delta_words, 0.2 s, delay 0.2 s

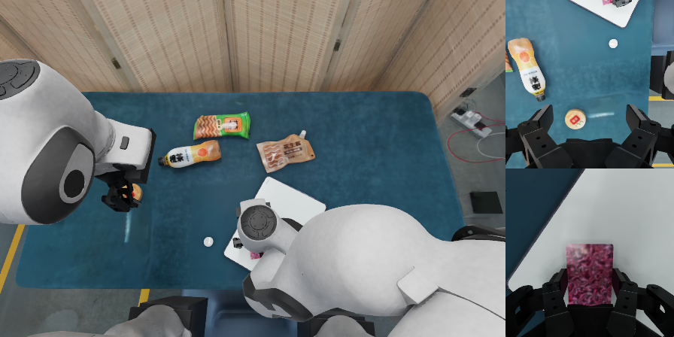R 4 844 99, 0 100 0, 99 0 17, 51. L -248 550 189, 3 100 -1, -5 0 -100, 85. Camera 867, -1 93 37, 100 1 0

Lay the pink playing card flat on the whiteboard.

R right 0 open 34
